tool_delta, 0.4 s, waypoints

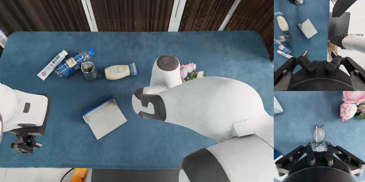R 98 838 320, 0 100 0, 97 0 -23, 47. L -278 560 123, 2 100 -1, -1 -1 -100, 85. Camera 864, 0 92 40, 100 0 0

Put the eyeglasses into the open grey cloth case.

R502499503500500500501
